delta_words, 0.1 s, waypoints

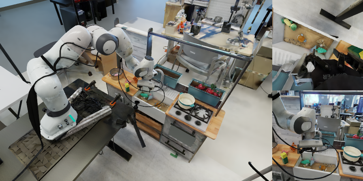R 72 944 920, -4 100 1, -98 -4 20, 75. Camera 1152, 0 71 70, 100 0 0

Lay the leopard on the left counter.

R right 2 down 20 away 2 ccw 3 tipleft 1 open 1
